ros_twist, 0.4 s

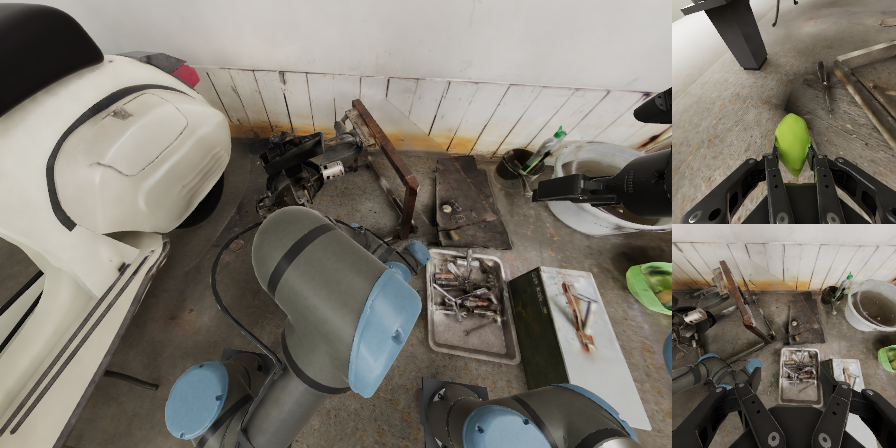R 376 -336 620, 49 1 -87, -1 -100 -1, 87. L 280 -18 75, -37 55 -75, 92 35 -19, 42. Camera 101 -3 953, 49 11 -86, 13 -99 -5

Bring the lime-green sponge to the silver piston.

right_twist: {linear: {x: 0.000, y: 0.000, z: 0.000}, angular: {x: 0.00, y: 0.00, z: 0.00}}
right_gripper: {position: 0.087}
left_twist: {linear: {x: 0.061, y: -0.014, z: 0.046}, angular: {x: -0.41, y: -0.03, z: -0.89}}
left_gripper: {position: 0.002}
